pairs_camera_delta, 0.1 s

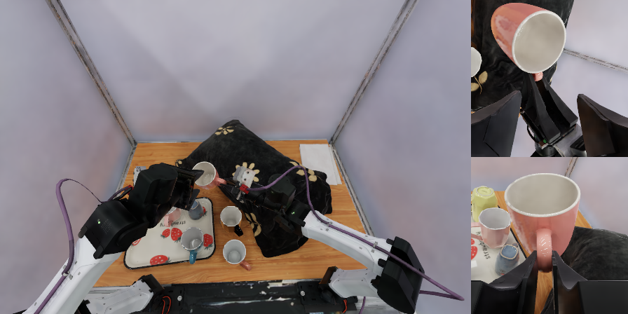R -38 84 682, -91 -33 25, 40 -87 29, 13. L -113 71 592, 17 -30 94, 24 -91 -33, 60. Camera 891, 1 -62 -79

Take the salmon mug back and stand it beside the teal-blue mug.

R: position x=+6 y=-9 z=-9 rotation rx=+22.7 ry=+8.0 rz=-3.7 grip=-13 | L: position x=-16 y=+19 z=+19 rotation rx=-7.2 ry=-9.8 rz=+1.9
